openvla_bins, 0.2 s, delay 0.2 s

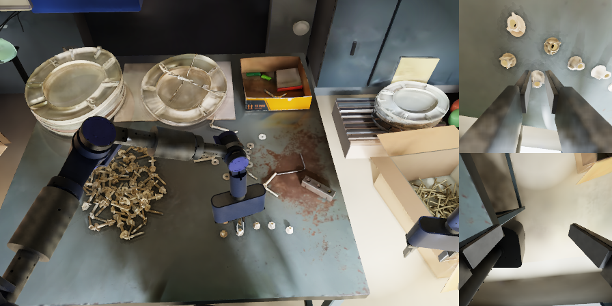R 549 288 1015, -1 63 78, 99 10 -8, 90. L 32 236 1149, 4 69 73, 95 -24 18, 18. Camera 1086, 0 -63 -77

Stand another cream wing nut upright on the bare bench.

128 128 128 128 128 128 254 128 132 130 128 128 128 42
